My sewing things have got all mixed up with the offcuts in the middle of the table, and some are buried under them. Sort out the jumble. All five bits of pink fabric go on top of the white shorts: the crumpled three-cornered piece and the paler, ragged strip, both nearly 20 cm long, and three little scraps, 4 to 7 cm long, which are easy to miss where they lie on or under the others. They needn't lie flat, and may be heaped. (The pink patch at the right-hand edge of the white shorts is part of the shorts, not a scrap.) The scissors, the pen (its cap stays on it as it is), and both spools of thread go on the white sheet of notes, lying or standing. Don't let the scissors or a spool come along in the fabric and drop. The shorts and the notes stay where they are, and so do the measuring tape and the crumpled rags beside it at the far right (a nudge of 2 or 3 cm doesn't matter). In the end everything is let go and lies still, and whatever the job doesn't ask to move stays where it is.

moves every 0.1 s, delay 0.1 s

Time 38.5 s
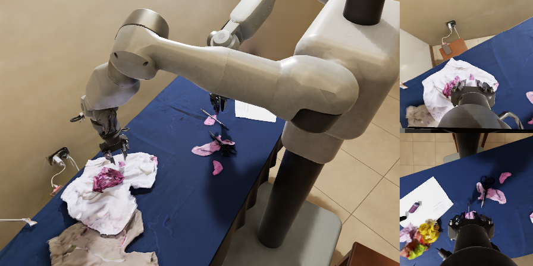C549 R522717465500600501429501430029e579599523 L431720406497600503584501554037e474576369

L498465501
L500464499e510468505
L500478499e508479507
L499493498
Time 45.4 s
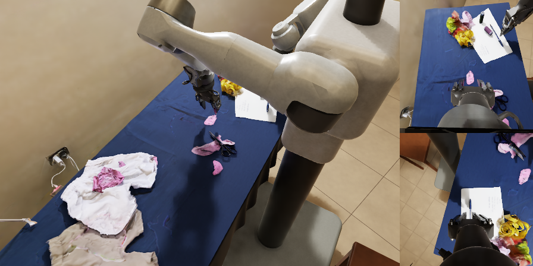C549 R580721490502600500402502521020e649598523 L513717466514597522583501445055e482580394

R494471502 Le496508495
R495483502
R496493502
R498498501
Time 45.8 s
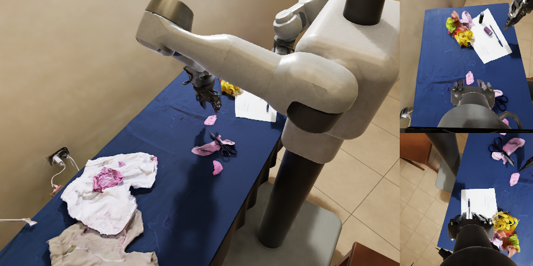C549 R578714491501600500402501521020e654597521 L513717466514597522583501444055e481581393

hold
hold
R498499501
hold
hold
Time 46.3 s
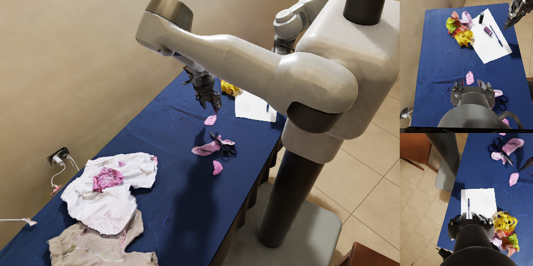C549 R578713491500600500402500521020e654597520 L513717466514597522583501444055e481583393

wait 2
L499515501500498500500
L499530502500495500500
L499535501499496500500
L499530501e499531501
L497520502e498524497
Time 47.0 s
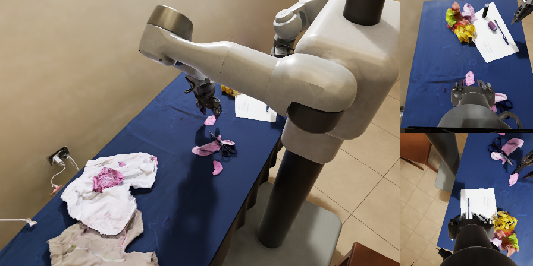C549 R578713491500600500402500521020e654597520 L513728467512597522585501447055e481591394

L500513501
L499505502
L499502502
L500500501501499501495
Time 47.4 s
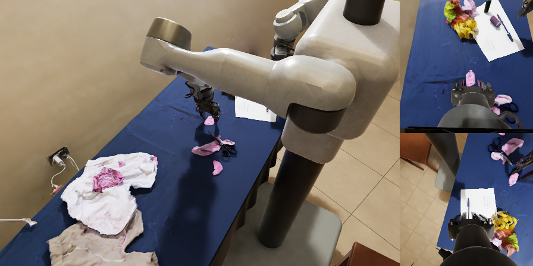C549 R578713491500600500402500521020e654597520 L513731467513597522585500448055e481596394

L500500501501499501495
L501501500500500500490
L500501500500500499490
L499501500500500500490
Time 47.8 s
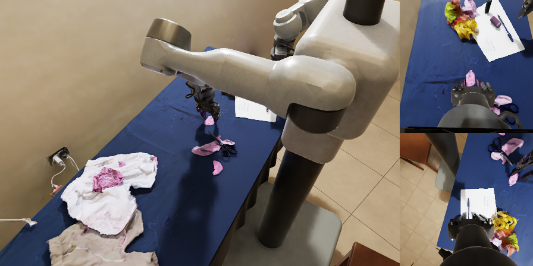C549 R578713491500600500402500521020e654597520 L513731467513597522586501448045e481596394

L498501499500500501490
L498501499500500501490
L498501500500500501490
L497501500500500501490
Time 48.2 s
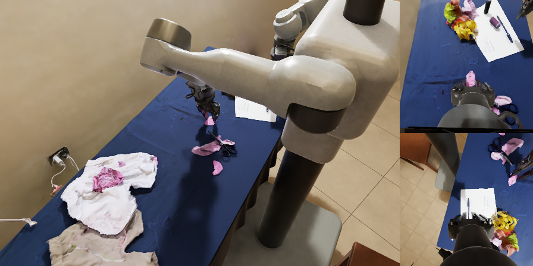C549 R578713491500600500402500521020e654597520 L513731467513597523586501448035e481596394

L497501500500500500490
L497501500500500500495
L497501500500500501495
L498494499500500501495
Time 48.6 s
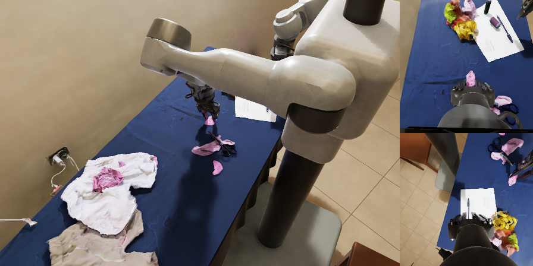C549 R578713491500600500402500521020e654597520 L513731467513597523586501448035e481595394

L498486499500500501505
L499475500
L500468503
L501470503
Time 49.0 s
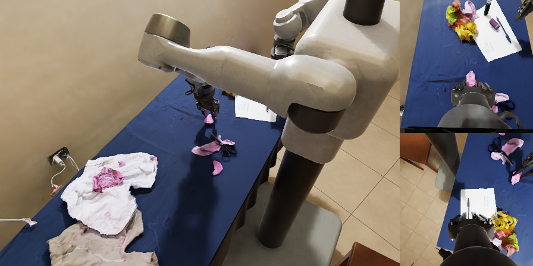C549 R578713491500600500402500521020e654597520 L512724467511597522586502449035e480591392

L502474502
L503485501
L502493501
L502497500
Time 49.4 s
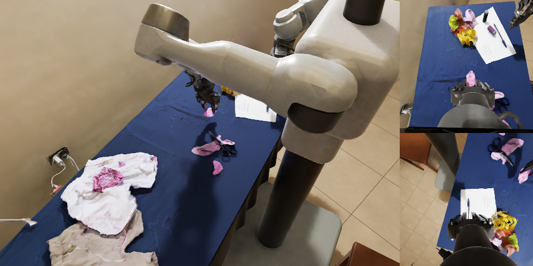C549 R578713491500600500402500521020e654597520 L512718467512597522586502448035e480586391

L501497501
L501497501
L501497501
L501498501
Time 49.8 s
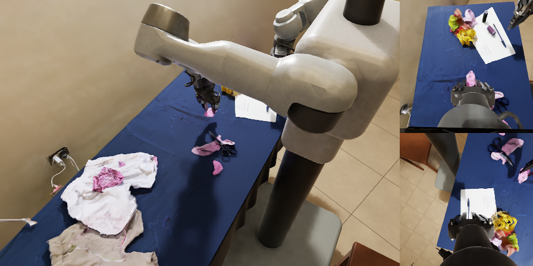C549 R578713491500600500402500521020e654597520 L512718467512597522586502448035e480586391

hold
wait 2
L491497493
L483495486
L467494474
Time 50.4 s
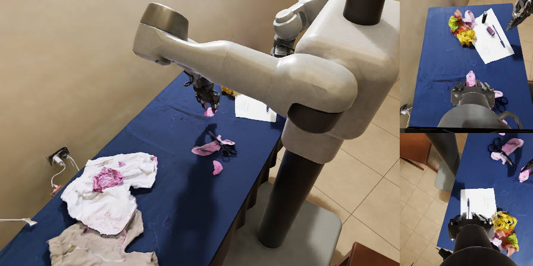C549 R578713491500600500402500521020e654597521 L509716465512597523586501448035e478584387

L461493465
R492499491500496500500 L454495460
R484498482500492500500 L455496460
R472497467499486500500 L454499458
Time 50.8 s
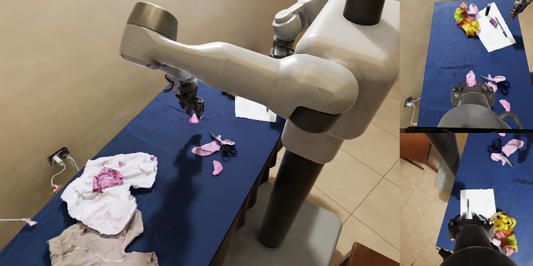C549 R574713487500600501401500515020e644597524 L491714448513597523585501448035e475578373

R465497459499483499500 L452500458
R461497453500480499500 L452501459
R460499451500479500500 L451501460
R459500451499479500505 L451501459e496505463
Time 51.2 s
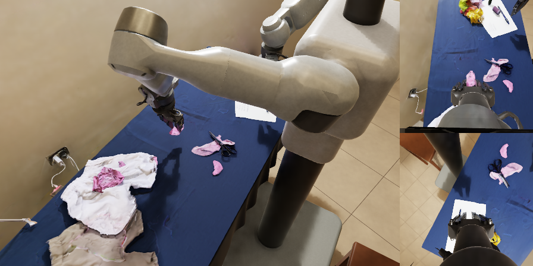C549 R560712473500600501400500493020e621599529 L475714434513597523585501448035e473575361

R460501452499480499505 L450501458e497508462
R459502452500480499505 L451501460
R459503451500479500500 L452502460
R460505450500479500500 L452505460
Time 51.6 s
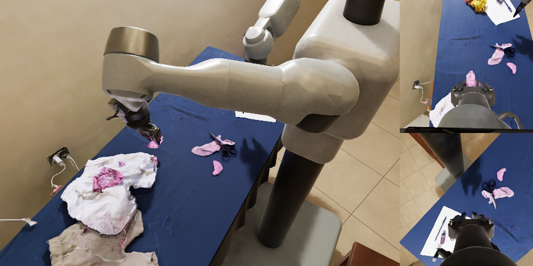C549 R544712455500600500406500467026e590602526 L456714418513596523585501448035e472577349

R460507451500480500500 L453507462e499516478
R464510455500482499500 L464515469e498521484
R468511459500484499500 L474520478
R476510468500490500500 L487518489
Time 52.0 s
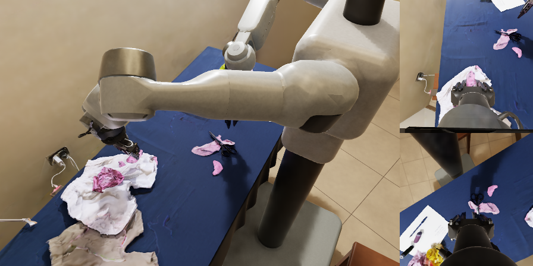C549 R529715439500600500417501445026e567604516 L442718407512597523585501448035e472582343

R482509476500496500500 L492515493
R492506487 L497509497
R498503494 L499505499
R502501499 L499502500
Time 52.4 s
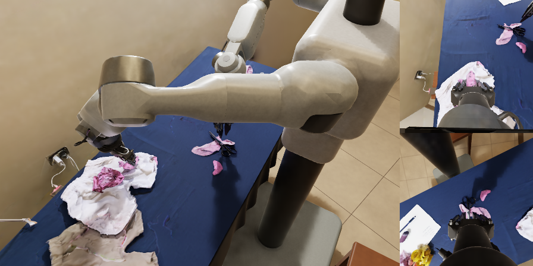C549 R524717433500600501419500442026e559607510 L440721405512597523586501449035e471585343

R502501500
R502501500
R502501499 L501502500500500500516
L500501500500500500516
L500501500500500500512
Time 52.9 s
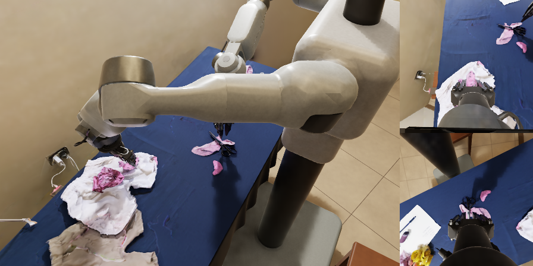C549 R525717433500600500419501442026e559607510 L439722405512597523586501449047e471585343

hold
hold
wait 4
L500487500
L500474500
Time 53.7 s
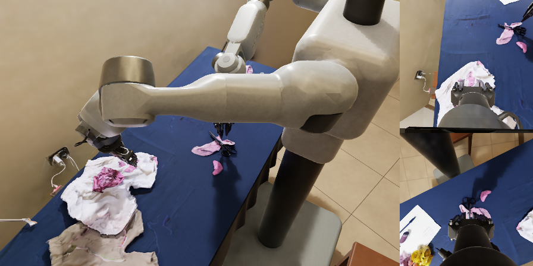C549 R525717433500600500419501442026e559607510 L440721405512597522586501448049e472584342

L498464500
L500463499e506484481
Re498495500 L500477499e504493485
Re498495500 L500491502
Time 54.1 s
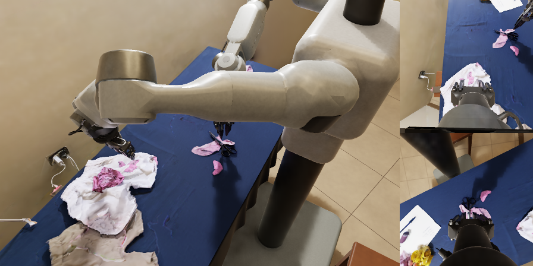C549 R525717433501600500419501442026e559607510 L439708405512597523586502449049e473579338

R498500502
L501500498
L501500498
hold
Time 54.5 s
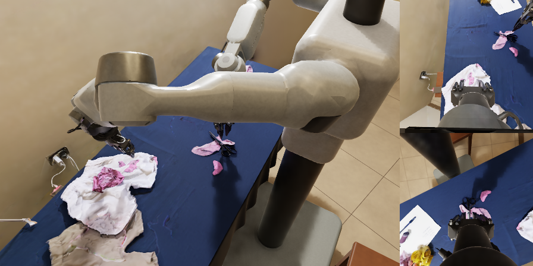C549 R525717433500600501419501442026e558606510 L439708405512597523586501448049e473579337

hold
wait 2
R501513500
R501527499
R504531499
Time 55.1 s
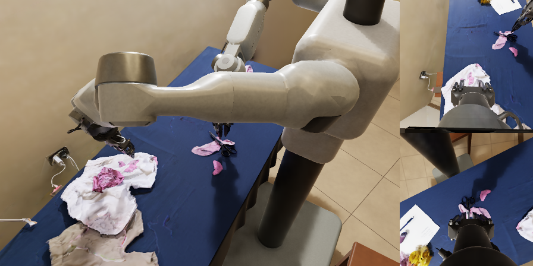C549 R524722433499600501419500442026e558608509 L439708405512597523586501449049e473579337

R504528499
R502519499
R503514499
R502507499
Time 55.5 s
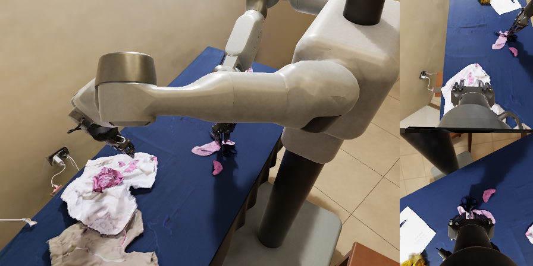C549 R524729433500600501419501442026e558612508 L439708405512597523586501449050e473578337

R502504499
R502503499500500500473
R502503499500500500473
R502503499500500499482
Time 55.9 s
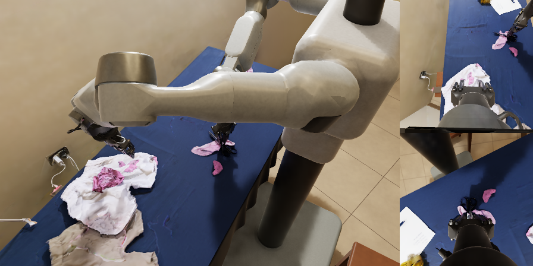C549 R524730433500600501419500442017e558613508 L439708405512597523586501449050e473578337

R503503500500500499483
R503502500500500499483e503505501
R503502500
R503494500
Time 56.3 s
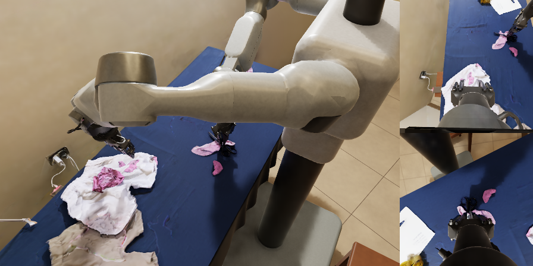C549 R524730433500600501419501442017e558613508 L439708405512597523586501449050e473578337

R503487500
R500474499
R497466500
R496467500
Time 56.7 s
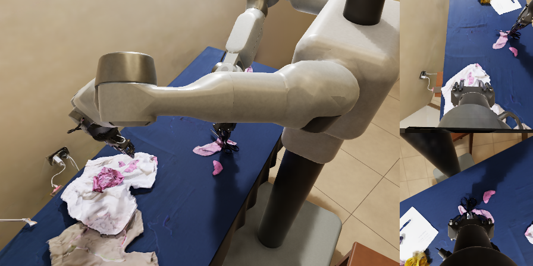C549 R525722433502600501419502442017e558610509 L439708405512597523586501449050e473578337

R497473501
R497484500
R498493500
R499498500
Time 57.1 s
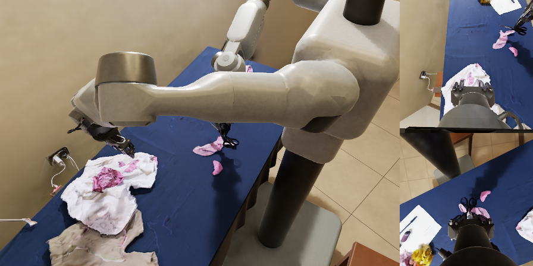C549 R525716433501600501419501442017e559606511 L439708405512597523586501449050e473578337

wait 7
R506499510500503500490
R512499520500507500490
R521500537500513500490
R528501549500517500490
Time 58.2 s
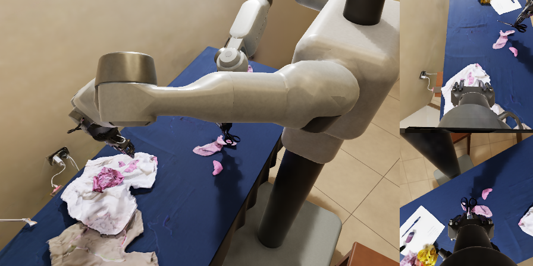C549 R528715440500600500414501449017e568605516 L439708405512597523586501449050e473578337

R533501556500519500490 L514501505498503500500
R533501558500520500490 L528502510497506501500
R533501559500520500490 L548502519497512502509
R533501559500521500490 L559503521496514503509
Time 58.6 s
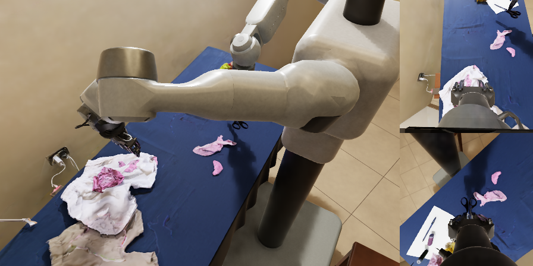C549 R542715463500600500403500477017e596602527 L451709409511598517580501440054e473576341

R534501559500521500490 L567503524495516503512e498497516
R535501558500521500490 L568503524495516503507e498501520
R532511554501519500490 L569504526496515503510
R530521550500518499490 L570505524496516504507
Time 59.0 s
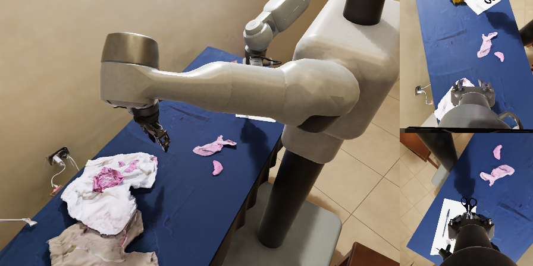C549 R553716482499600500400499500017e617600530 L473710417507599509568501427065e473575349

R523530535500511499490 L569507523496516504508
R517534523500504499490 L568509522496516504500
R511527509 L564512521497515503500
R508520505 L560514519497514503500
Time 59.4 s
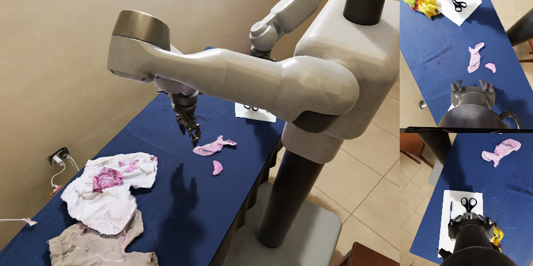C549 R559727492500600500400500509017e627601529 L497713426501600502551501414072e474576366

R503511501 L547512514498509502500e509509546
R503506500 L536510511499504500500e509506535
R501502500500500500516 L516506505
R501502500500500500516 L506503501
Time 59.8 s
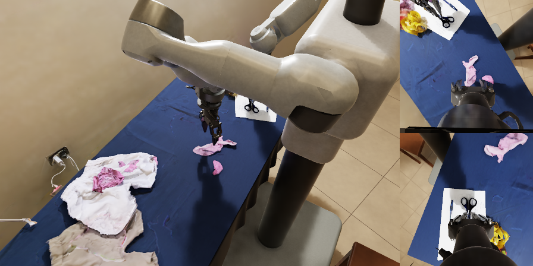C549 R559729493500600500400500509018e627602529 L512717430499600500544500410072e476579380

R502502499500500499514
R502502499500500499505
hold
hold
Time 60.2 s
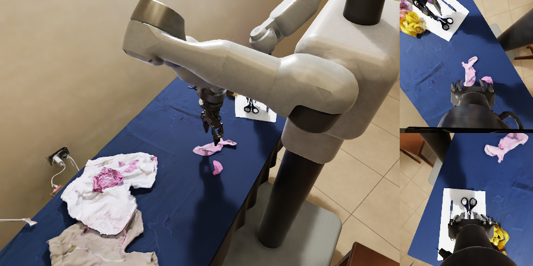C549 R560729492500600500400500509032e627602529 L511717430499600500544500410072e477579381

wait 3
R500492500
R500483500
R497471501
R495464502 Le505490509
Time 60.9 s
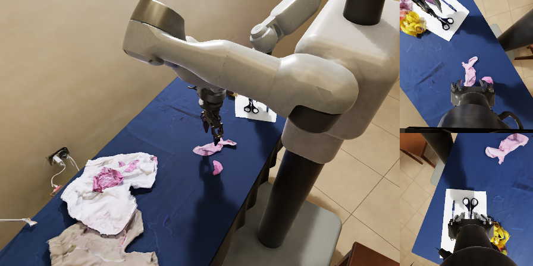C549 R561724492502600500400502509032e629601529 L512717430499600500544500410072e477579382

R495466502 Le506488511
R495470502 L496499500
R496482501
R496492501
